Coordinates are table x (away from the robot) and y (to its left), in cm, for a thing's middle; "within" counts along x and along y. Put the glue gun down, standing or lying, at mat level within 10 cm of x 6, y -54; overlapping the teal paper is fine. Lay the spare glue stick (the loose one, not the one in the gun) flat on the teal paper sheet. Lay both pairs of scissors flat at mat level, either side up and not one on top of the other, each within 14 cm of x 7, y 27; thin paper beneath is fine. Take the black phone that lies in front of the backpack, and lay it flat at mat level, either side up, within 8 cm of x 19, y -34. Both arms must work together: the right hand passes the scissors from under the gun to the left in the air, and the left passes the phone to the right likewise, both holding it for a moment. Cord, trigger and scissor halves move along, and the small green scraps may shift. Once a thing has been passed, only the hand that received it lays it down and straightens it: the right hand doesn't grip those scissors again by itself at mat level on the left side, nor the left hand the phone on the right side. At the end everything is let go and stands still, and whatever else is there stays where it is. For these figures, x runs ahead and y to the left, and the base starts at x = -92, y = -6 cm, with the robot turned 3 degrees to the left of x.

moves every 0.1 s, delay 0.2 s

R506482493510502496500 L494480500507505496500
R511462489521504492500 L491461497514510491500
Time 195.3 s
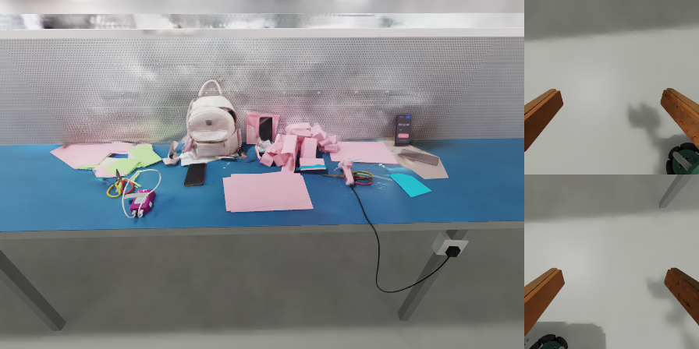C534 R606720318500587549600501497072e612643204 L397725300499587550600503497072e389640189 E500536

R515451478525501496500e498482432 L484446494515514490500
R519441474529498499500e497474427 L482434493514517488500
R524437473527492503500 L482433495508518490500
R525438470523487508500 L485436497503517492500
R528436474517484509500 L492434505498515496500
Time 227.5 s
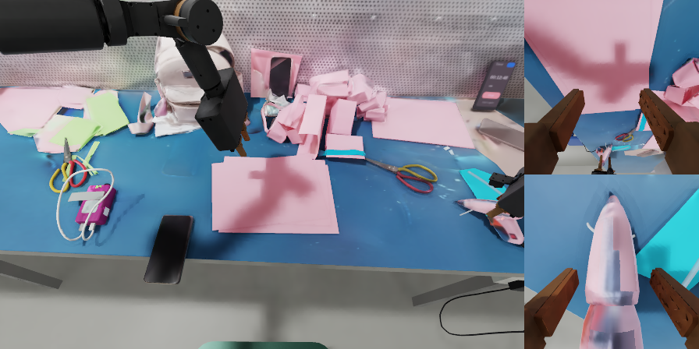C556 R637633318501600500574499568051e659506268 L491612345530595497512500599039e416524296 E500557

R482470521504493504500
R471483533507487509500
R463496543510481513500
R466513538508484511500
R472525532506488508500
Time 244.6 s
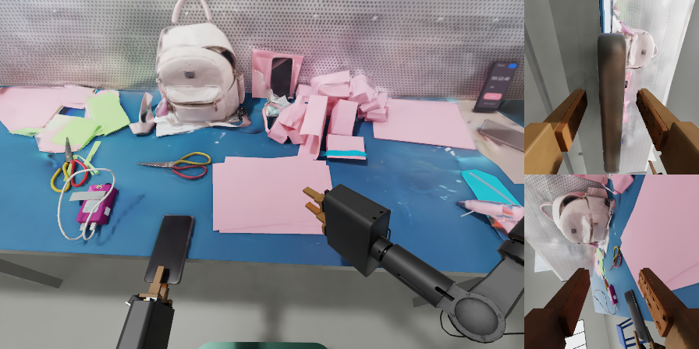C556 R523611312443535574522594473034e623560302 L446647285504500600500400500026e371631231 E500557

L501500500500500500485
L500500500500500500491
L500500500500500500491
L500500500500500500491
L500490503
L501481505
L501471513
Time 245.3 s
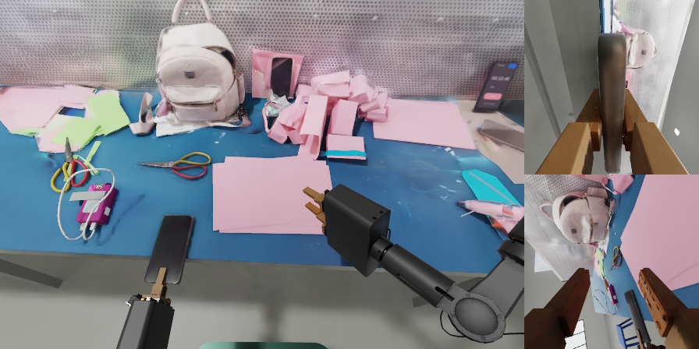C556 R523611312443535574522594473034e623560302 L447646285504500600500400500009e371631231 E500557

L501463521
L506463525500503499491
L513465526500505498491
L527474524498511495491
L539484522497518493491
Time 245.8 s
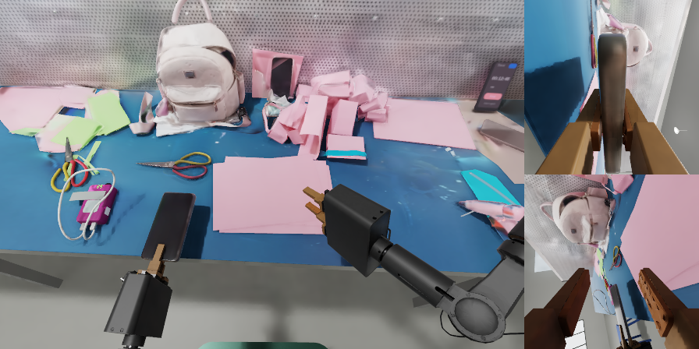C556 R523611312443535574522594473034e623560302 L449630294507501600499400501009e369628239 E500557

L542488521497519493491
L543489520497519493491
L545489520497520493491
L546488521497521492491
L545488522498521492491
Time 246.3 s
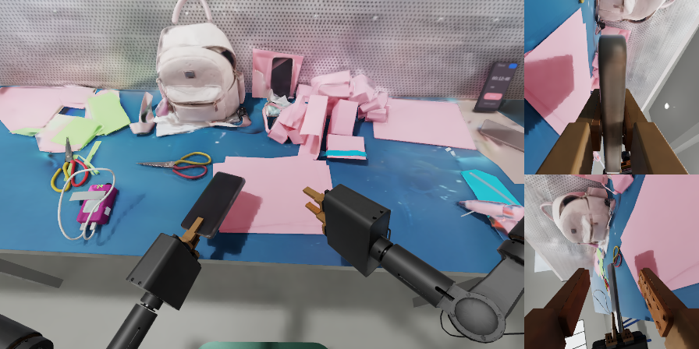C556 R523611312443535574522594473034e623560302 L475623306545506589487402513009e368617258 E500557

L545488522498520493491
L541489520497518493491
L538490518498517494491
L526493513499512496491
L516495509500507498491
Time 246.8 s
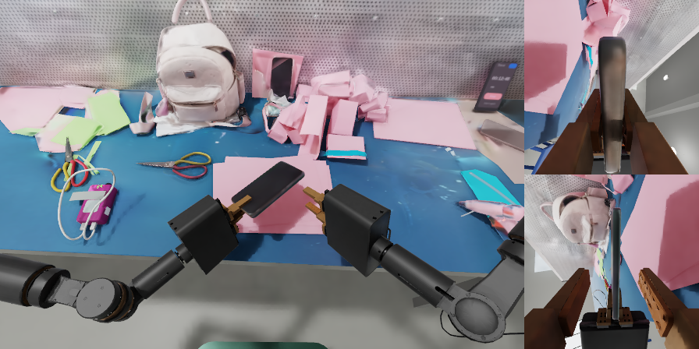C556 R523611312443535574522594473034e623560302 L497619315574503567480405525009e368605273 E500557

L508498504500503499491
L501499501
hold
hold
hold
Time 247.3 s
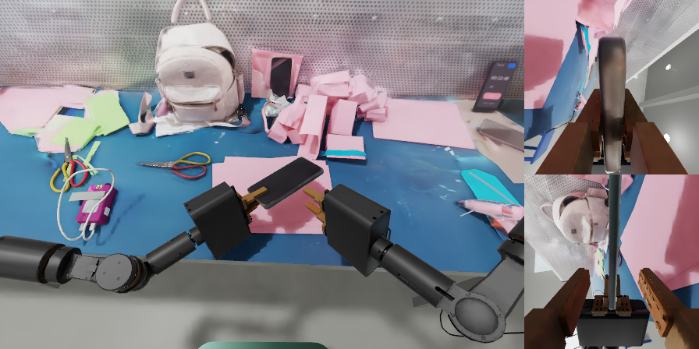C556 R523611312443535574522594473034e622560302 L503617318580501560480406527009e370601277 E500557

R495502505
R491505511
R489506515501501501500
R488506516
R487506516
R488506515
R492505512
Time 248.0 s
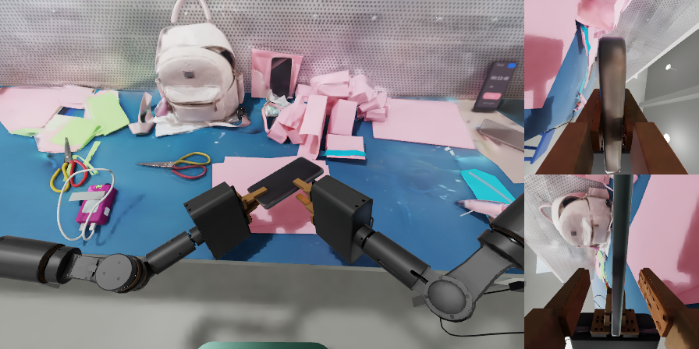C556 R518613319443533575521594474034e620560303 L503617318580501560480406527009e370601277 E500557

R494504509
R497502504
hold
hold
hold
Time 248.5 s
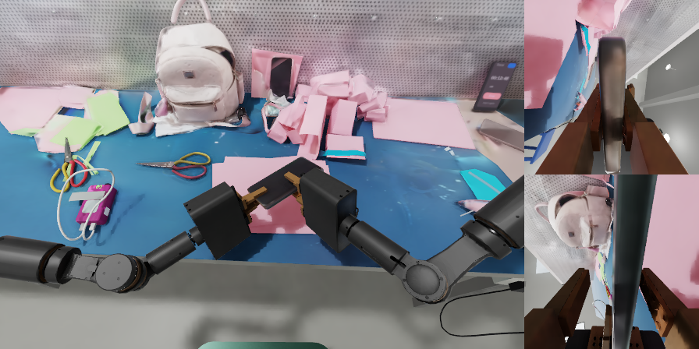C556 R515615323443533575521594474034e618560303 L503617318580501560480406527009e370601277 E500557

R499500500500500500466
R499500500500500500466
R500500500500500500476
R500500500500500500488
R500500500500500500492
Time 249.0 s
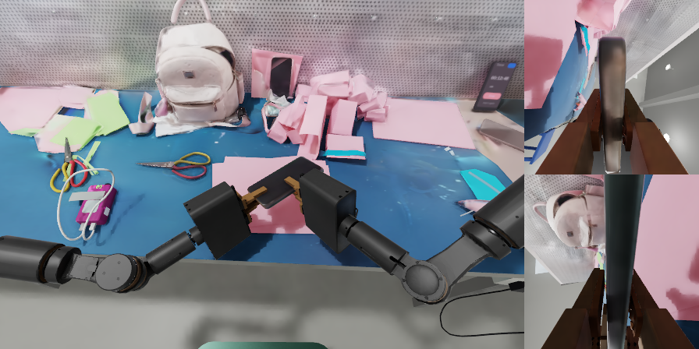C556 R515616323443534575521594473011e618560303 L503617318580500560480406527009e370601277 E500557

R500500500500500500492
R500500500500500500492
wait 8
L500500500500500500525
R500500501 L500500500500500500525
L499500499500500500518
L498500499500500500507
R507500505 L491500493
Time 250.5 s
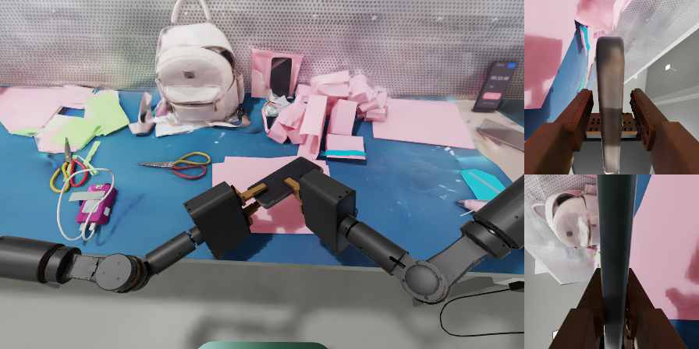C556 R515616323443534575521594473010e619560303 L503617318580500560480406527033e369601277 E500557

R514500510 L483500488
R527502515498503500492 L475500489500501501500
R537504517497505499492 L470498491500503503500
R548505517496508498492 L458491511501508509500
R554507516494511497492 L447484530502513513500
